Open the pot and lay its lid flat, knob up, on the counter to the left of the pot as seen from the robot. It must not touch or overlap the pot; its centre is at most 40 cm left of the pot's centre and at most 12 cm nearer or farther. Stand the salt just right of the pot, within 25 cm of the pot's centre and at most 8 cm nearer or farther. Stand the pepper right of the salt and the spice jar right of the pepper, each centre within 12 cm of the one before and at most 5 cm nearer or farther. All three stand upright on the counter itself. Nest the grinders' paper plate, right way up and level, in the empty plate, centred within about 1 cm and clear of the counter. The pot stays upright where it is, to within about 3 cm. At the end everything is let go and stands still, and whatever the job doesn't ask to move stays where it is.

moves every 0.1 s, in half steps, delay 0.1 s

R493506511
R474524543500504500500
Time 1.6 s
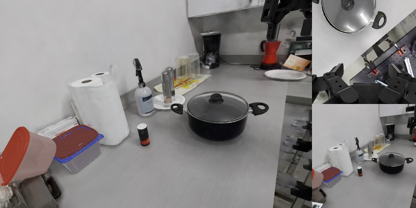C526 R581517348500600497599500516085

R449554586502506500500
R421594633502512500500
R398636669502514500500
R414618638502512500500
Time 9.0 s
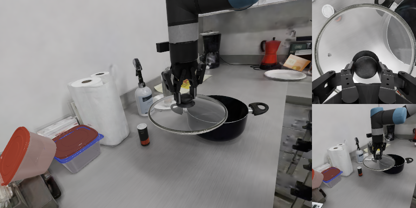C526 R515554352499600500591501541043

R407708339500462498490
R428672366500470498490
R441670360498470498490
R462638384498476498490
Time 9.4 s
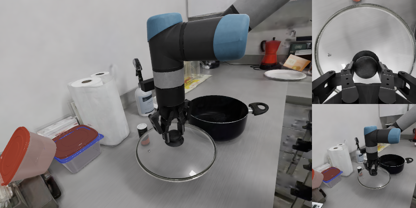C526 R504575336500600500585500553043

R476600416498482498490
R489566446500488500490
R496538469500494500490
R500522484
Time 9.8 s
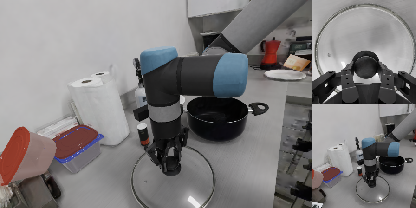C526 R500588325500600500580500560043

R501514492
R503510494
R502508496
R502504498
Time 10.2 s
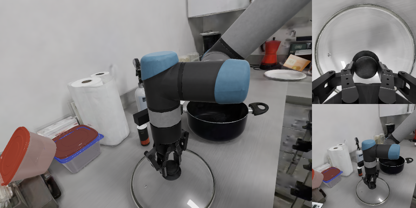C526 R499589324499600500580500560043

hold
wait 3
R500508500
R500518502
R500526502
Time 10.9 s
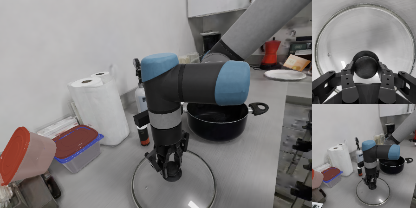C526 R500590323500600500580500561043

R500532502
R500530502
R500526500
R500518502
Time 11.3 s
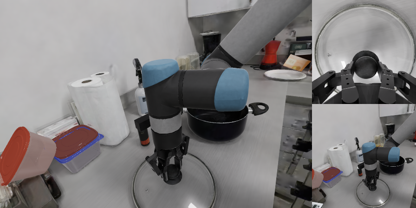C526 R500593323500600500580500561043

R500512502
R500508502
R500504502
R500504502500500500528
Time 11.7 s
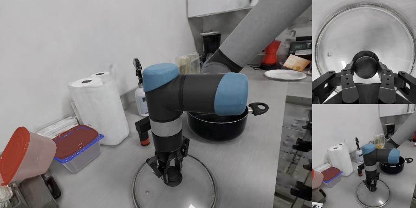C526 R500595323500600500580500561043

R500502502500500500528
R500484502500500500535
R500468500500500500535
R500452500500500500536
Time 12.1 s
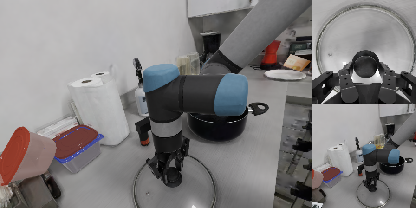C526 R500595323500600500580500561057

R498438502500500500521
R498446502500500500507
R498460502500500500507
R498472502
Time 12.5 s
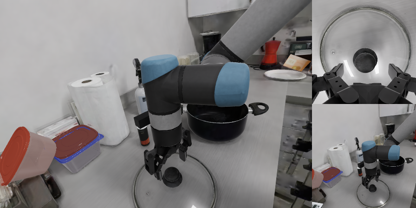C526 R500590323500600500580500561085

R498482502
R498488502
R498490502
R498492502
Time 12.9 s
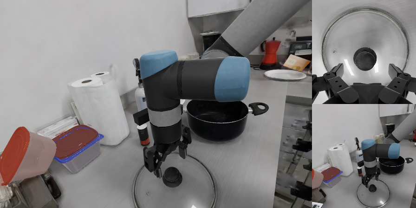C526 R500588323501600500580500561085

R498494502
hold
hold
hold
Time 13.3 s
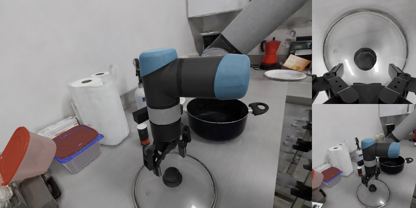C526 R500587324500600500580500560085

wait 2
R485500526507502505500
R444492592525512513500
R398478675547524526500
R364460747566538538500
R387464714556534533500
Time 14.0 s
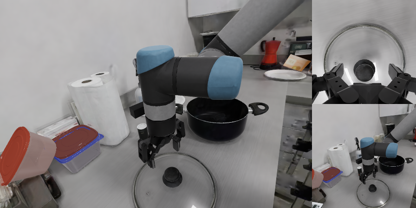C526 R494586333495599509582499557085

R394454723558538535500
R421458682547532528500
R445470632534524520500
R467482585523516513500
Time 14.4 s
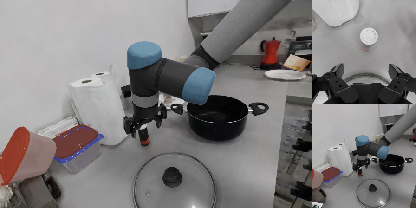C526 R480580360484593534589499545085

R484494546511510507500
R493502521505506505500
R497506510
R500506504
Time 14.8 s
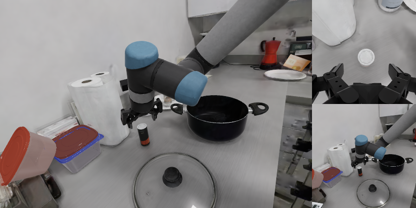C526 R477578367482589541592500540085

R500506500
R500506500
R500504498
hold
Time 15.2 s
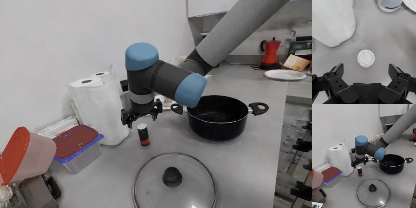C526 R477578368482589542592500539085

hold
hold
hold
R500510504500498498488
R497520508500498498488
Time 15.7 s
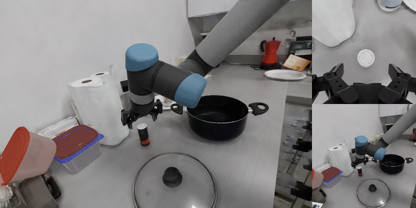C526 R477579368482589542592500539085

R494530513500498498488
R494536517
R492538519500498500488
R491540521500498500489
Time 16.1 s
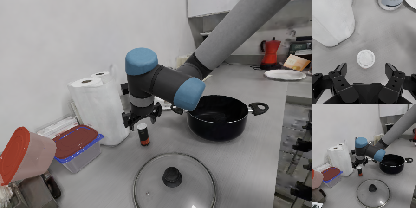C526 R477582369482589542592500539073

R491542521500498500489
R491542521
R492540519
R492536519
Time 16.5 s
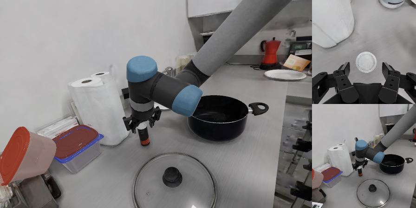C526 R476587371482589542592500539062

R494530515
R494524513
R497516510
R497512508
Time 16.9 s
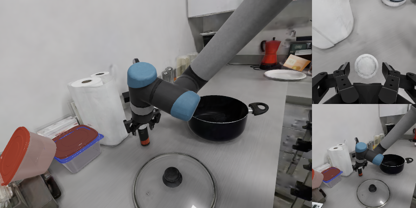C526 R475591373482589542592500539062

R497508506500498500488
R498504504500498500488
R500502504500498500478
R500500504500498500478
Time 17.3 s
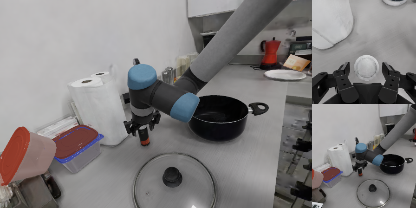C526 R475592373482589541592500539056

R500498502500498500479
R500498502500500500480
R500498502500500500460
R500496500500500500460
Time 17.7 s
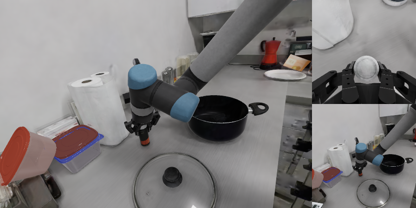C526 R475592374482589541592500540039

R502470502500500500462
R504442502500500500462
R521402513500504500462
R539372525502508500490
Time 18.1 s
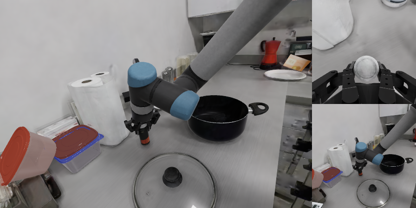C526 R475591374482589541592500540038

R556352535502512500490
R569342543502514500490
R558376535500512500490
R562374536500514500490
